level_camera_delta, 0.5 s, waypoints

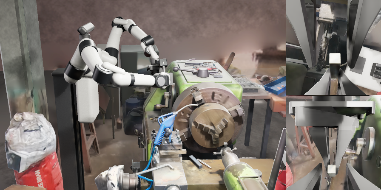R 94 548 1767, -20 26 95, 98 -1 21, 31. L 85 573 1794, 10 83 -55, -98 -1 -20, 9. Camera 610, 0 34 94, 100 0 0

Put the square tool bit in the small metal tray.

R498502502500500500501 L501500501500500500491
